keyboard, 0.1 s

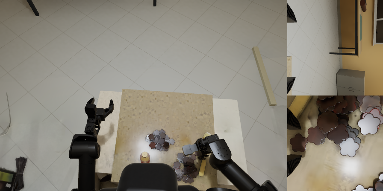R 298 1215 284, 0 100 0, -24 0 97, 48. L -250 1002 543, 12 25 96, 99 -1 -12, 94. Camera 1244, -2 87 49, 100 2 0

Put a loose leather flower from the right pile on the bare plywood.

R> f3 x1
